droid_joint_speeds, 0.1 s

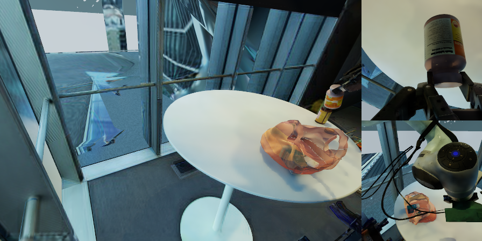R joints -18 6 -16 -129 57 151 -119, 540 -308 239, 59 10 -80, -53 79 -29, 39. Camera 226 562 449, 76 -41 -51, -44 -89 6

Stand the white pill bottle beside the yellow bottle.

[-0.12, 0.31, 0.03, 0.29, 0.66, 0.09, 0.04, 1.00]
